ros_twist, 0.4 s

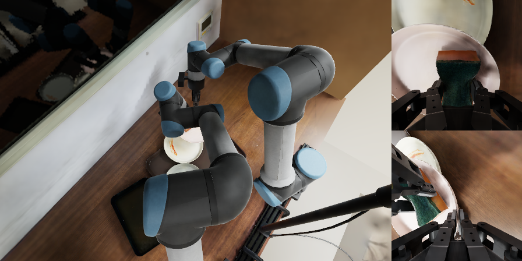R 525 -276 101, -24 35 -91, 51 -75 -42, 4. L 504 -201 104, -19 -26 -95, 96 -26 -12, 40. Camera 178 221 1065, 26 -37 -89, -82 -57 0

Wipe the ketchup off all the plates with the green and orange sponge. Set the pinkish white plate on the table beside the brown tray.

right_twist: {linear: {x: 0.000, y: 0.001, z: 0.000}, angular: {x: 0.00, y: 0.00, z: 0.00}}
right_gripper: {position: 0.000}
left_twist: {linear: {x: -0.097, y: 0.057, z: 0.003}, angular: {x: -0.08, y: -0.32, z: -0.01}}
left_gripper: {position: 0.000}
